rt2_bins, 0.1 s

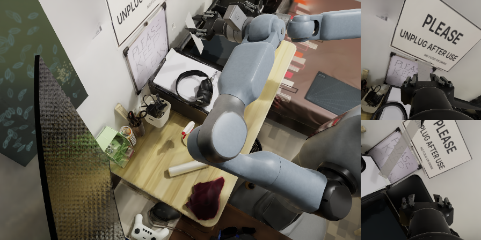R 688 -168 423, 93 34 -13, 27 -41 87, 63. L 661 83 523, 90 12 -42, 32 -85 43, 39. Camera 145 566 1141, 35 -30 -89, -65 -76 -1

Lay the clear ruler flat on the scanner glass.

0 116 145 127 150 134 125 97 127 120 127 126 127 129 192
